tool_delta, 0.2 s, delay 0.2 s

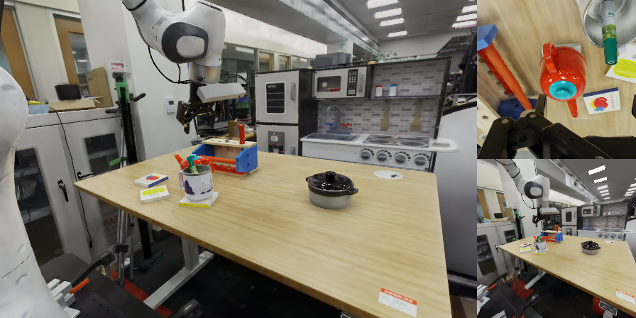R -133 129 774, -22 92 33, -78 3 -63, 88. Camera 348, -2 29 96, 100 6 0

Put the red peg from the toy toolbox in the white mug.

R489426517496517502501
